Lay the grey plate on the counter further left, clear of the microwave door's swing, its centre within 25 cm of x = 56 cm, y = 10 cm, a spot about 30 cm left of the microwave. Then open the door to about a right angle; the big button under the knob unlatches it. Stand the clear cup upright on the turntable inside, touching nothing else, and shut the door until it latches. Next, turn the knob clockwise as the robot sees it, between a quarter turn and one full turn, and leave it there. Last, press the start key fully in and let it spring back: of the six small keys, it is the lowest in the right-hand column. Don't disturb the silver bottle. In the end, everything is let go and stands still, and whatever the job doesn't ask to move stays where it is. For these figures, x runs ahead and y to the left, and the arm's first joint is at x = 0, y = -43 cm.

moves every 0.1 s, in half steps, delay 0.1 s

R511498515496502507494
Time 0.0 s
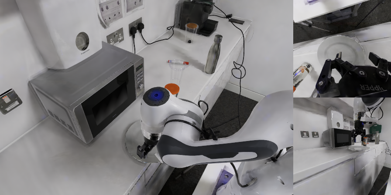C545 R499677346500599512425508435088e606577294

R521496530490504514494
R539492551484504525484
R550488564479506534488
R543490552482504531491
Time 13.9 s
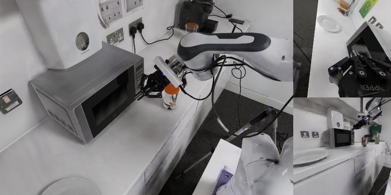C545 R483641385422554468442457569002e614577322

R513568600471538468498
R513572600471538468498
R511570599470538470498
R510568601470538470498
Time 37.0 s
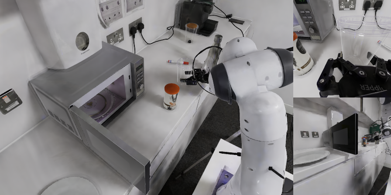C545 R548680468417533546549501587080e568584349

R534464360506494508490
R504478351508492508490
R482484345510490511490e721482357
R469484340511490513490e701504354
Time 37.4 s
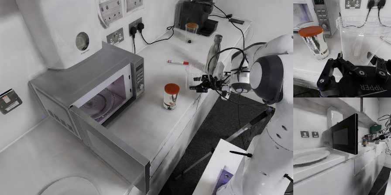C545 R556679451417536543547501588080e586576337

R469484340512490511490
R473486343512490509490
R478488346511492507490
R467488358511494507490
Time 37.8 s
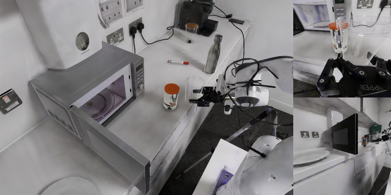C545 R551681425414533538541503591080e612577317

R456486370511496505490
R429480394509496504490
R408476414508498502490
R388470437508500502490
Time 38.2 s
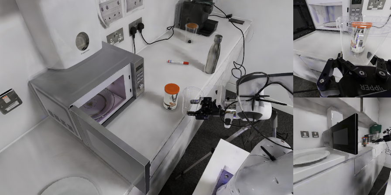C545 R543681406412531535537502593080e623582301

R372472450
R364474456
R362478460
R362482466
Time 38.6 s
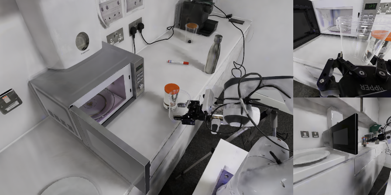C545 R524676397411528536537501593080e626584299

R364482477
R365488498
R363496514501502494490
R365504537500502492490
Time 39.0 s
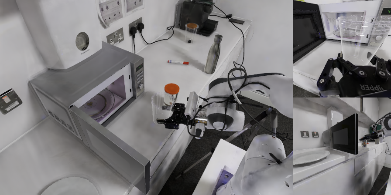C545 R506672390410526535536501593080e623581304

R364512551502502492490
R362516565501504494490
R359518570501504494490
R361522571
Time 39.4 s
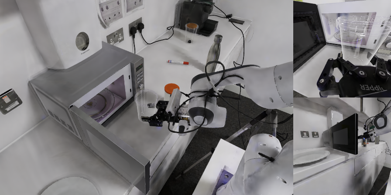C545 R487669392410528534536501593080e606575313

R361522571
R375522564
R389522557
R421520544
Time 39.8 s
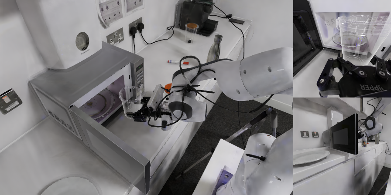C545 R473669398411530534536500593080e590573320

R448518535
R467514527
R478508521
R481506518
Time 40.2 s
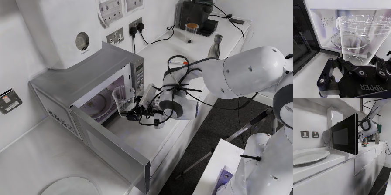C545 R465671401411531535536499593080e581573323

R482504516
R484506515
R487508511
R492506506
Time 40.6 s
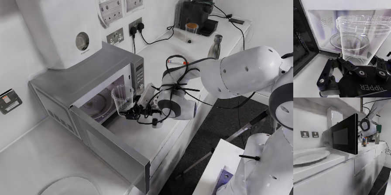C545 R464671402412530536537500593080e580574324

R497502503
hold
R504494501
R506494501
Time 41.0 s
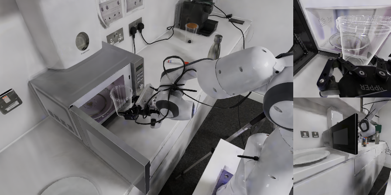C545 R462672403412530536537500593080e577574324

R506496499
R504496499
R503496497
R503496497
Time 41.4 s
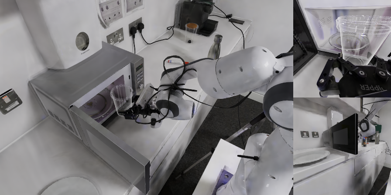C545 R462672404412530536538500593080e577574324

R503496497
R503496497
R503496497
R505498497
R505500497
R505502497
R503502497
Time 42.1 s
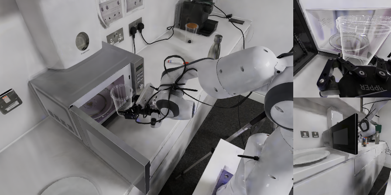C545 R462672404412530536538500593079e578574324

hold
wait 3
R482500508
R464500514
R436500525501500502490
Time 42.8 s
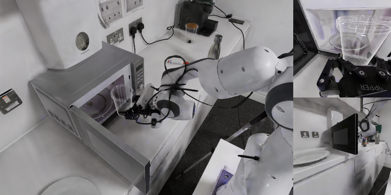C545 R463672403412530536538500593079e578574324

R411504536
R419514536
R408522539
R401524542498502500490
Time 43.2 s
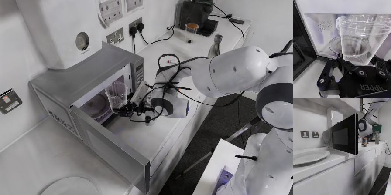C545 R456669405411527536537499593079e574575325

R415520535
R408520537
R402520540496504499490
R420518534494504499490
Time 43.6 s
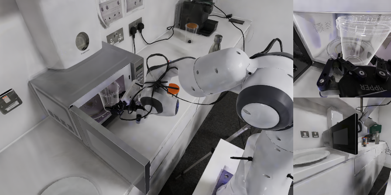C545 R445669410410526536537497593079e564578329

R420524534494504499490
R422530532495504497490
R431532530495504497490
R440534524495504495490
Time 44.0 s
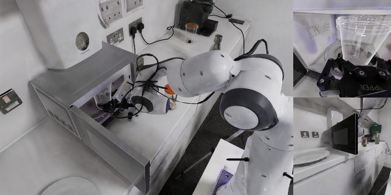C545 R436670414410524537537498593079e557581331

R456536518493504494490
R468536513493504494490
R477536509493504494490
R482536508495502495490
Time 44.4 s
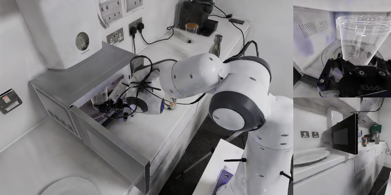C545 R431673416410524537537498593079e552584333

R482532506495502497490
R482526506495502497490
R482520506495502497514
R482518506495502497509
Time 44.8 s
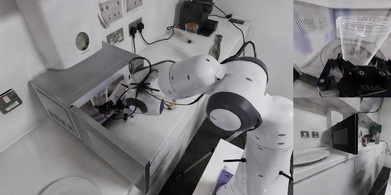C545 R431675416411525537538498593079e550584333

R483518504495502497508
R484518504
R484516504
R489512503
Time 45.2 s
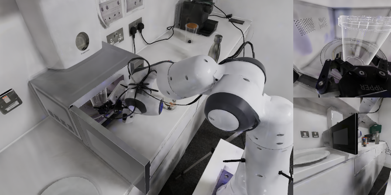C545 R430676416411526537538499593088e549585334

R495506503
hold
R503498503
R506496501
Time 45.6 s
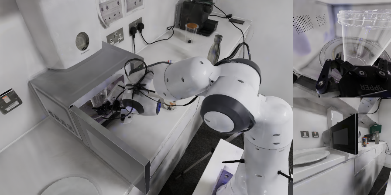C545 R428677416411528537538500592088e547586334

R504496499
R512496493
R521494489
R540490481
R558486473
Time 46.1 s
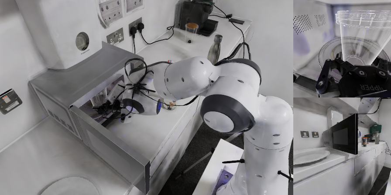C545 R429678417412528537539499592088e548586334

R580478460
R594468451
R579468454503498503500
R580458452505496505500
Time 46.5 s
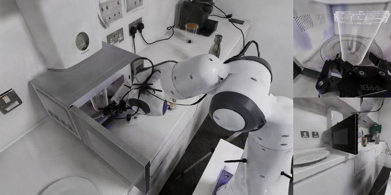C545 R437677415413530538540501592088e553583332

R574456452505496505500
R571456454505494503500
R564458456505494503500
R564446456505494503500
